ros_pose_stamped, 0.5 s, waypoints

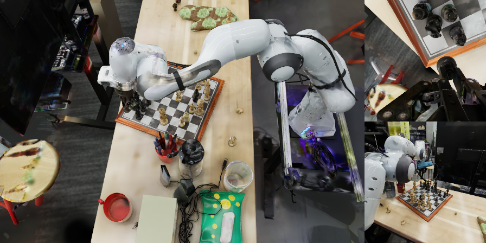R 784 110 133, 15 2 -99, -70 71 -10, 15. Camera 512 661 1101, 4 -45 -89, -100 -7 -1
pose: {position: {x: 0.7842, y: 0.1101, z: 0.1332}, orientation: {x: -0.379, y: 0.922, z: -0.021, w: 0.075}}
gripper: {position: 0.0153}

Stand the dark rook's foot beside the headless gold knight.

pose: {position: {x: 0.7885, y: 0.1118, z: 0.1429}, orientation: {x: -0.372, y: 0.924, z: -0.022, w: 0.084}}
gripper: {position: 0.0003}
